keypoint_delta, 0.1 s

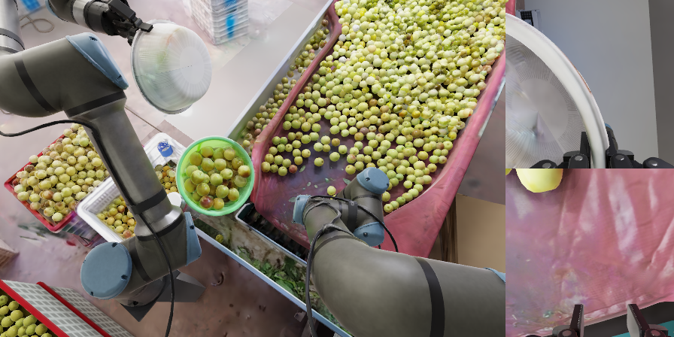R 240 986 242, -22 97 -14, 55 0 -83, 40. L -266 523 629, 91 -9 -42, -8 -100 4, 13. Camera 1049, 0 91 42, 100 0 0

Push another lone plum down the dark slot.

R510486516504501495501501503 L500500500501513500499487501
